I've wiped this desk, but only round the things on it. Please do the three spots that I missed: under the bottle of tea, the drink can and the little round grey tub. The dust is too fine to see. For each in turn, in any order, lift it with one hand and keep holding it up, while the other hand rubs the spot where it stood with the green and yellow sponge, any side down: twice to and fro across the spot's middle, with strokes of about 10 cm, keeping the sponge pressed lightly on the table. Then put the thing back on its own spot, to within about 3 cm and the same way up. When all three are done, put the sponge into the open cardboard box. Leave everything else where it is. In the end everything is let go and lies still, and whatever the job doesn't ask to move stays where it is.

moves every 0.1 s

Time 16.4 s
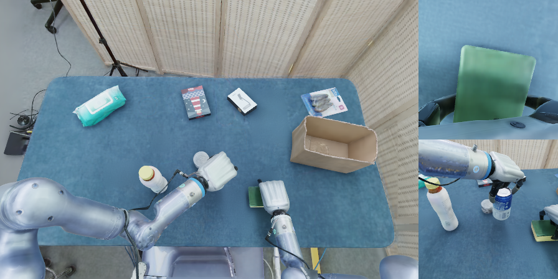C568 R547709276483599497481499598058e591626220 L505678288500600499586501551064e435585258

R500501498 L501499500
R500501498
R500501499
R500501499
R499501499
R499501499
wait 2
R498501506
R497501514
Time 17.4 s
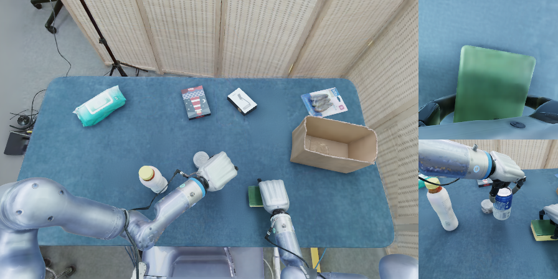C568 R547709277483599497481500598058e591625221 L505678288500600499586500551064e435585258

R495500526
R493499534
R494498529
R494497530
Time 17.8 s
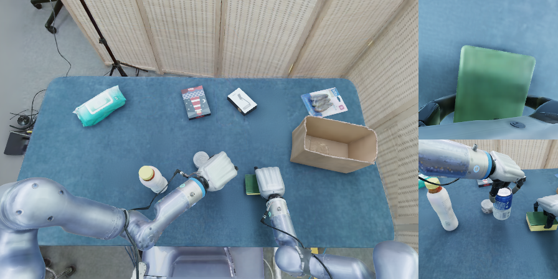C568 R544709288483598496481500598058e587624227 L505678288500600499586500551064e435585258

R494497535
R495497531
R495498523
R495498521
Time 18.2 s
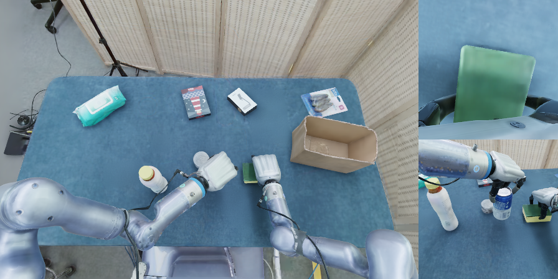C568 R543709298483599496481501598058e584622232 L505678288500600499586500551064e435585258

R498498506
R501498491
R504501476
R507501468
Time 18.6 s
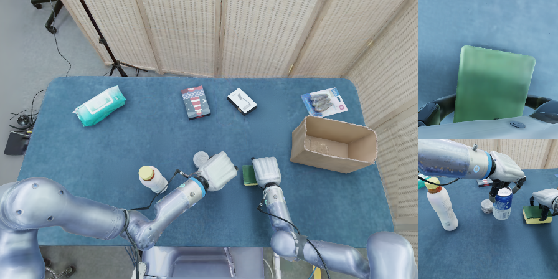C568 R543709296483599497481500598058e585623231 L505678288500600499586500551064e435585258

R507502471
R507501471
R507500467
R506501471
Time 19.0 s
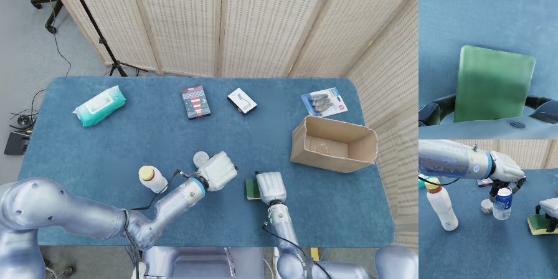C568 R545709283483598497481500598058e589624225 L505678288500600499586500551064e435585258

R505501478
R505501481
R502501496
R499501511
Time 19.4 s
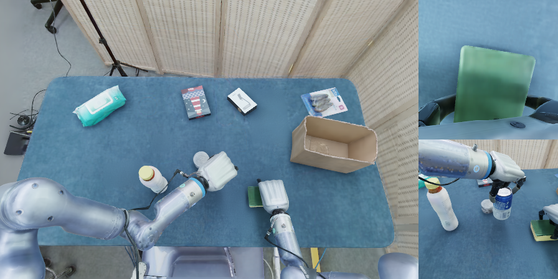C568 R546709277483598497481500598058e590625222 L505678288500600499586500551064e435585258

R496500527
R494499535
R495498529
R495497529
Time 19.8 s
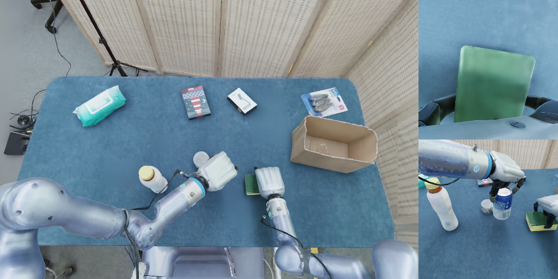C568 R544709288483598496481501598058e587623228 L505678288500600499586500551064e435585258

R494497535
R494497531
R495498524
R495499521
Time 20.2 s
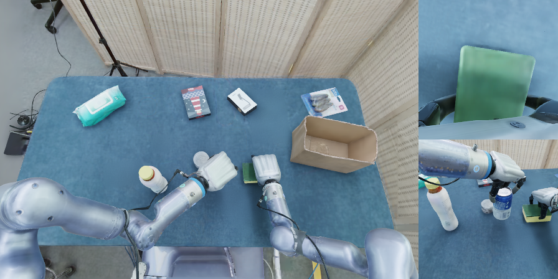C568 R543709299483599496481501598058e584622233 L505678288500600499586500551064e435585258

R498498506
R501498490
R505499476
R507500468
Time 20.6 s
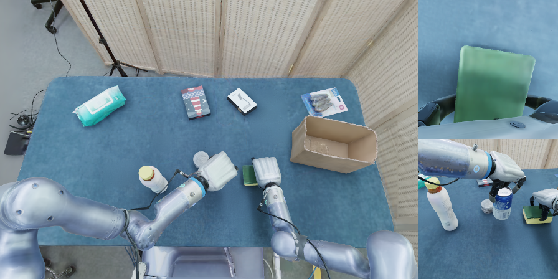C568 R543709294483598497481500598058e585622231 L505678288500600499586500551064e435585258

R507501472
R506501476
R505500478
R504500480
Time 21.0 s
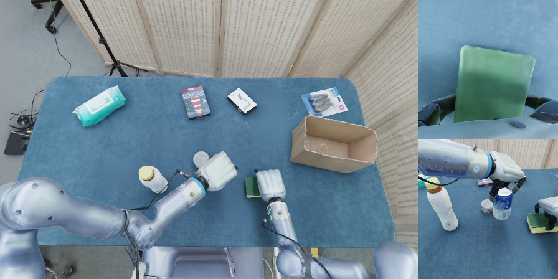C568 R545709284483598497481500598058e589624226 L505678288500600499586500551064e435585258

R504500485
R504501488
R503501492
R502501493
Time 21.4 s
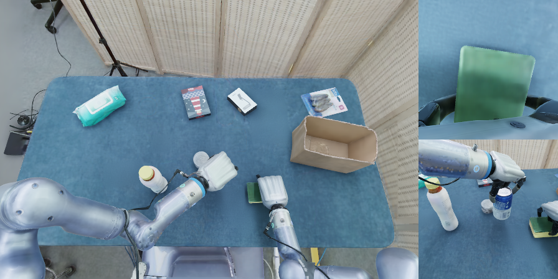C568 R546709279483599497481500598058e590624223 L505678288500600499586500551064e435585258

R501500493
R501501492
R501501492
R502501492
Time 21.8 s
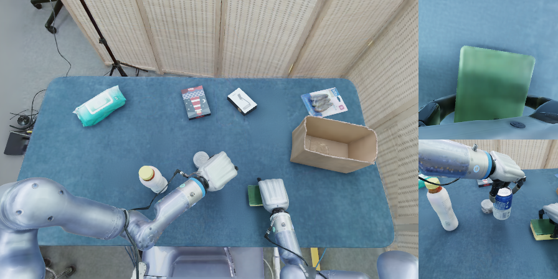C568 R547709277483599497481500598058e591625222 L505678288500600499586500551064e435585258

R501501494
R501501496
R500501498
hold
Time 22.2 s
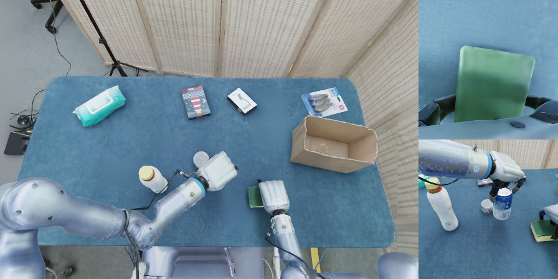C568 R547709276483599497481500598058e591625221 L505678288500600499586500551064e435585258

hold
R500500500
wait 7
R500494500
R500487500
R499475494501497500490 L506500500
R498465489502494500490 L511500500
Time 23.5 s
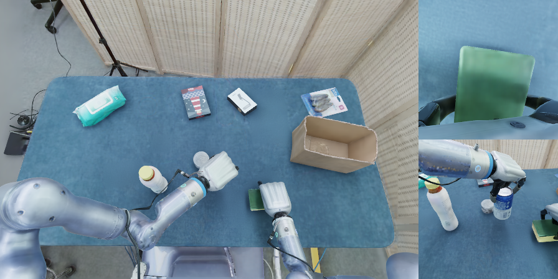C568 R546704272483598495478501598058e594621221 L506678288500600500586500551064e437585258

R497465476502490500490 L524500500
R496468466502487500490 L533501500
R495480458501484500490 L544501499
R494490455501483500490 L549503499
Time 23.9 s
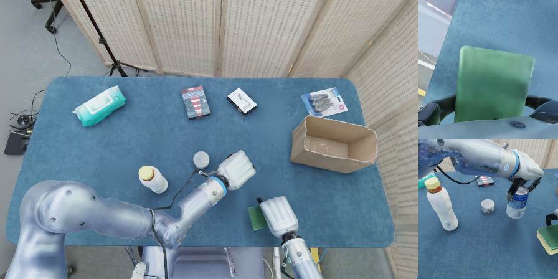C568 R544694259484598493462501592058e600612217 L518678289500600500586500551064e447586257

R494496456501484500490 L551508498
R494496461502485500490 L550514497
R496497474502489500490 L543521497
R498498484501493500490 L538524497
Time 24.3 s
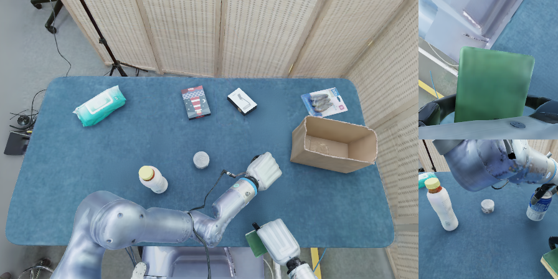C568 R542694241485598489443501582058e604609211 L540684289500600500586500551064e464594251

R499497496502497500490 L524524497
R500497501 L514522497
R500497504 L506516499
R500497504 L502511499
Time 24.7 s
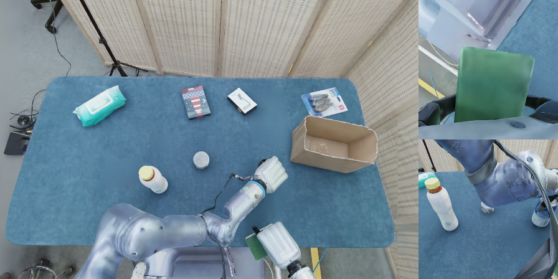C568 R542694240486598489442501581058e604609210 L545691289500600499586500551064e469601248

R500497504 L500505500
R499497504 L499503500
R500498503
R500499503
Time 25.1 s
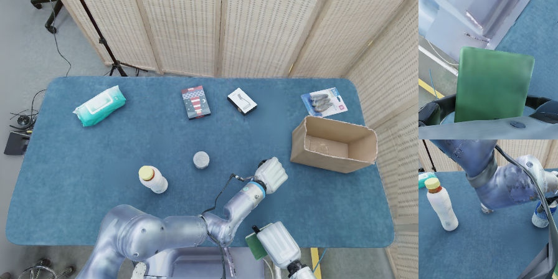C568 R542694240486598490442500581058e604609210 L545692288500600499586500551064e469602247

R500499502
hold
hold
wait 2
L500500500500500500534
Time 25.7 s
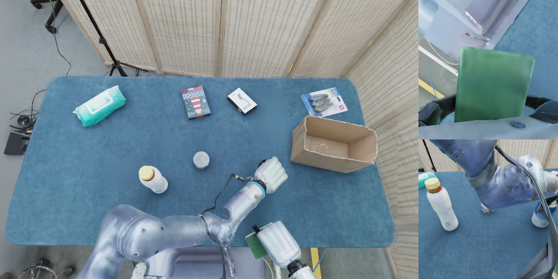C568 R542693241486598490442500581058e604609210 L545692289500600499586500551064e469602247

L500500500500500500534
L500500500500500500521
L499501499500500500506
hold
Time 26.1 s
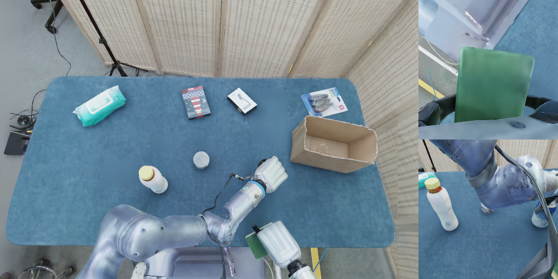C568 R542693241486598490442500581058e604609210 L545692289501600500586500551084e469602247

hold
hold
L500496499
L500490499
L494480504500498500500
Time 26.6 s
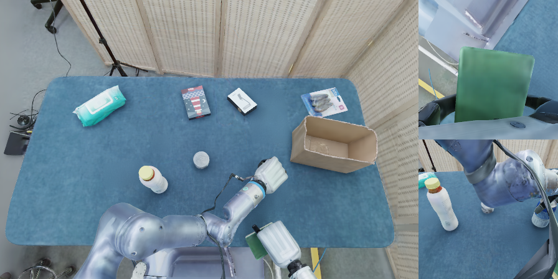C568 R542693241486598490442500581058e604609210 L544690288500600499586501551084e468600248

L489473507500496500500
L478474512501492500500
L470480515501489499500
L460497518500486500500
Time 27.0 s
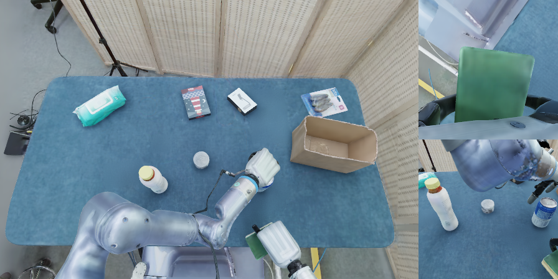C568 R542693241486598490442500581058e604609210 L537681292500600500581500559084e465591251

L453511521500484500500
L447524522500483500500
L445530522500483500500
L446534521500483501500
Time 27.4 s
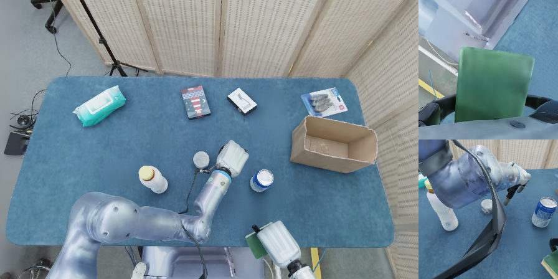C568 R542693241486598490442500581058e604609210 L513691302500600500562500578084e458599253

L449535522500484501500
L455536518500486500500
L459534516500487500500
L470530511500490500500
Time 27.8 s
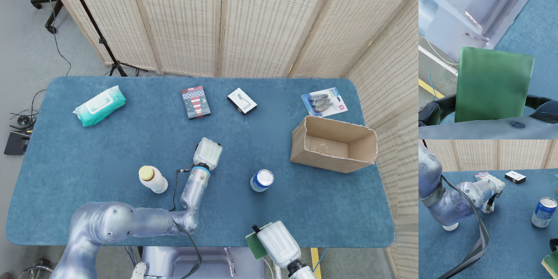C568 R542693241486598490442499581058e604609210 L497703309500600500547500588084e453610252

L478526508500493500500
L490519503500497500500
L496512501
L500505500
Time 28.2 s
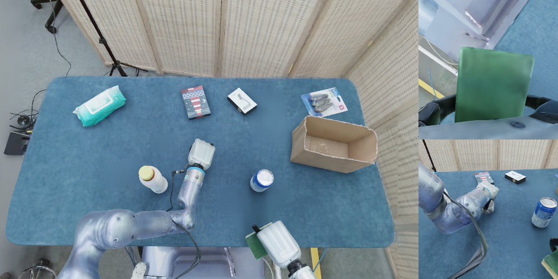C568 R542693241486598490442499581058e604609210 L492711311501600500541500591084e453617249

hold
hold
hold
L500500500500500500460
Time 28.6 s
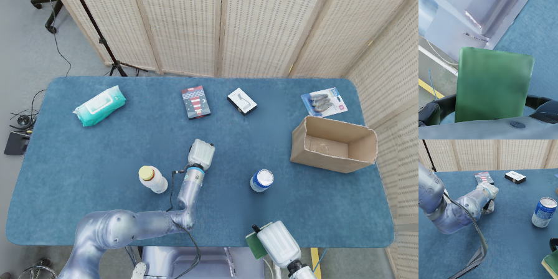C568 R542693241486598490442499581058e604609210 L491712311501600500541500591076e453617249

L500500500500500500460
L500500500500500500460
L500500500500500500460
L500500500500500500460
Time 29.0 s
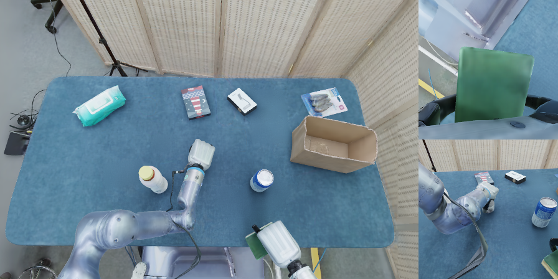C568 R542693241486598490442499581058e604609210 L491712311501600500541500591058e453617249

L500500500500500500460
R497500504 L500494500
R495500508 L500488500
R489500517 L498474503
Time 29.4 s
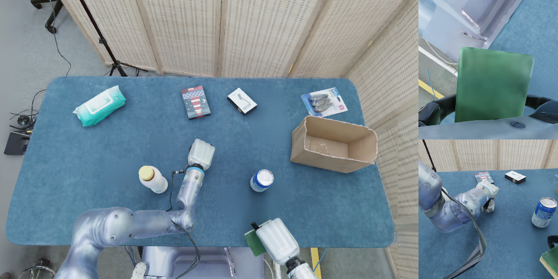C568 R541693244486599491442499582058e603609212 L491709310500600499542501591058e451614251

R484501524 L496464505
R477500534 L487454511
R473500539 L478450515
R469500545 L467450522
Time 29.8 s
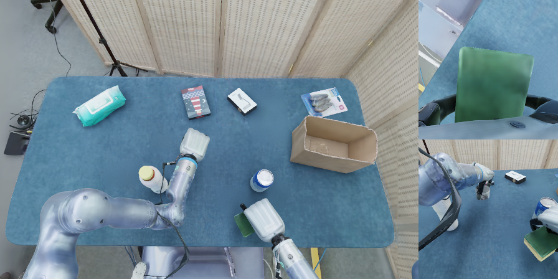C568 R532693258486599491442499582058e597610223 L485691314500600499542500591058e443598257

R467500549 L460453525
R467500553 L454463527
R466500554 L450472528
R466502553 L450486526
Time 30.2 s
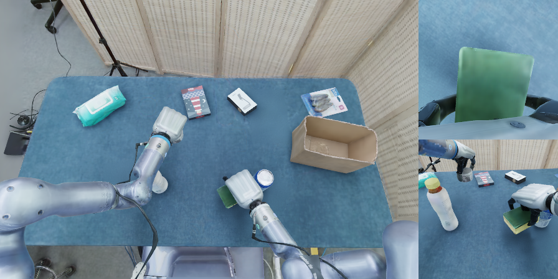C568 R520693278486599491442499582058e587610236 L469678324501600500541500591058e429585257

R467504551 L452494525
R470511545 L458499522
R473517541 L463499520
R478523532 L476499513
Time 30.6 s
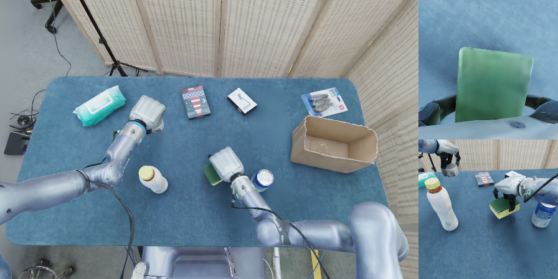C568 R507698299485598491442499582058e573612246 L450677334501600500541500591058e418585255

R483525527 L485499509
R489526516 L494498505
R494523509 L498498502
R497518502 L501498501
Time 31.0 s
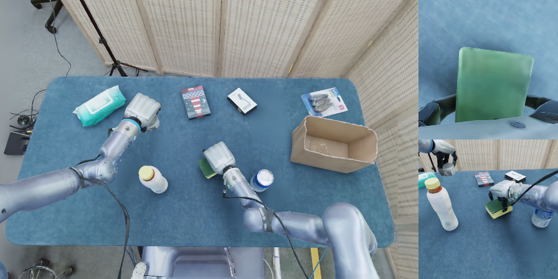C568 R503707305485598491442499581058e565618246 L447677335500600500541500591058e416585254

R499512500 L501498501
R501507499 L501498501
R502504499 L501498501
R502503498
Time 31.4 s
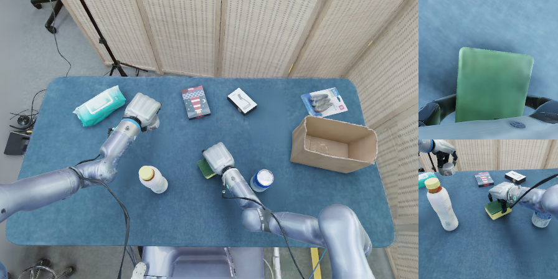C568 R502709306485598491442499581058e564620245 L448677335500600500541500591058e416585254

R501503498
R501503499
R501502499
R501502499
R501502499
R501501499
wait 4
R494501502
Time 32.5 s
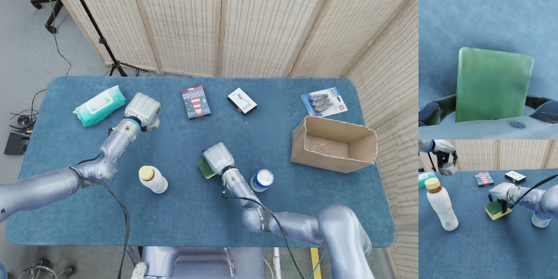C568 R503709306485598491442499581058e564620245 L448677335501600500541500591058e416585254

R486501506
R474500510
R465499511
R468498508
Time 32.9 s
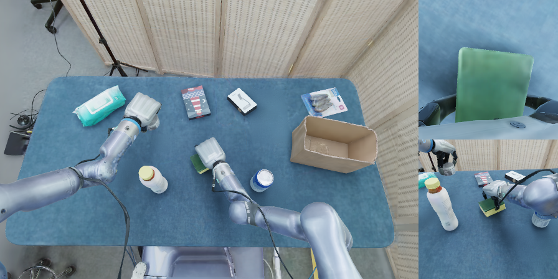C568 R494709311486599491443499582058e555621247 L448677335501600500541500591058e416585254

R467498508
R465498512
R468498510
R475499507
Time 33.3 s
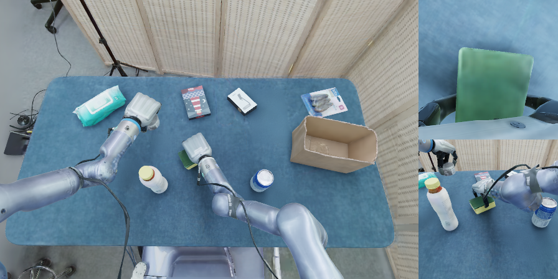C568 R483709315486599491442500582058e545622248 L448677335501600500541500591058e416585254

R479499507
R492499500
R506499493
R522499489
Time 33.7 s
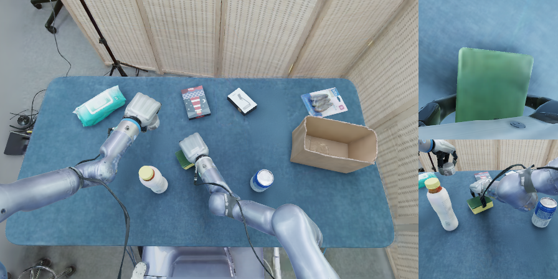C568 R483709314486598490442500581058e544622247 L448677335501600500541500591058e416585254

R531499487e529492504
R527500490e523493503
R527500490
R530500487
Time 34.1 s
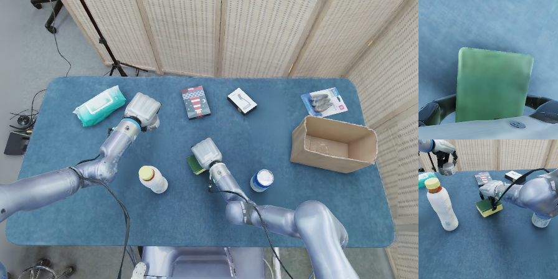C568 R492709310485598490442499581057e553620248 L448677335501600500541500591058e416585254

R527500489
R521500492
R517500492
R503500499
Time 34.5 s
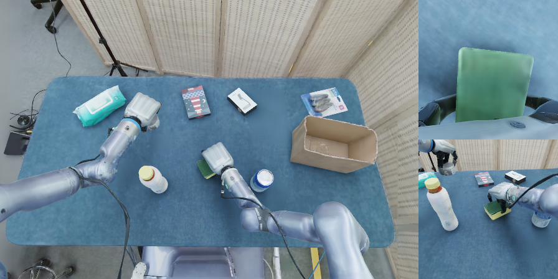C568 R502709306486598490442499581057e562619247 L448677335501600500541500591058e416585254

R489500505
R475499511
R465499513
R468498509
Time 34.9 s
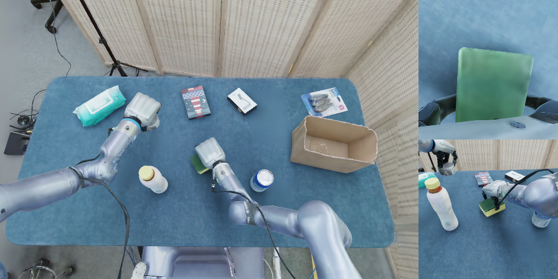C568 R494709311486599491443499582057e554620248 L448677335501600500541500591058e416585254

R467498509
R465499512
R468499510
R475499506
